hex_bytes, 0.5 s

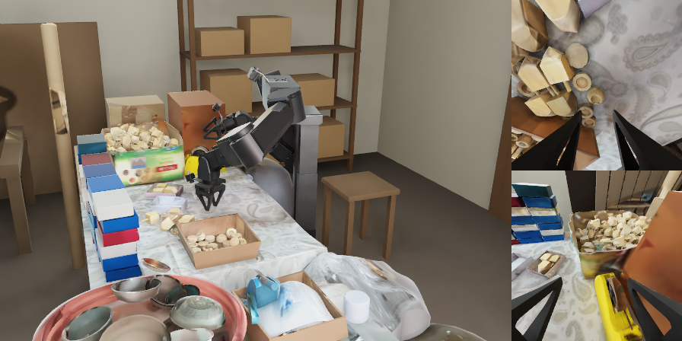R -217 620 2172, -93 37 -8, -10 -3 99, 99. L -159 749 1690, 0 100 -1, 54 1 84, 45. Base. Camera 816, 0 34 94, 100 0 0

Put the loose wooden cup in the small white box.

80080080080080080001D7FB7D685880A8107E689B800800800
